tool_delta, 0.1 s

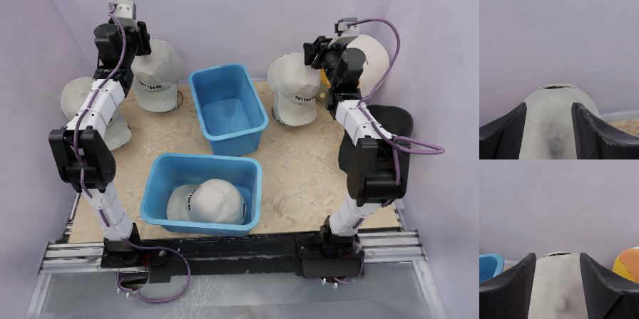R 222 536 715, -24 -15 96, 96 13 26, 46. L -325 533 770, 6 1 100, 99 10 -6, 46. Camera 893, -1 87 50, 100 1 0

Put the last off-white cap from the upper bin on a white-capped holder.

R500500500500500500499 L513500498500503499501
